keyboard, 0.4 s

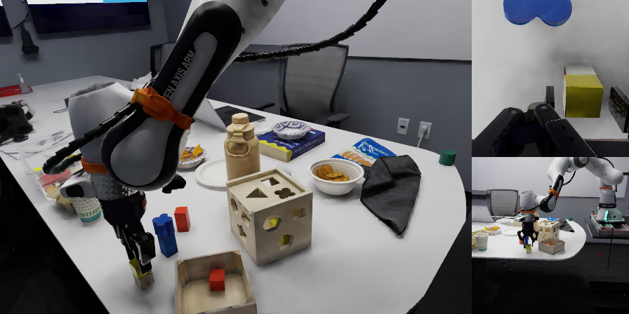R -227 423 455, 0 100 1, 69 1 -73, 51. Camera 481, -3 42 91, 100 8 0

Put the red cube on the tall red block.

> d31 r46 s6 q10 x1
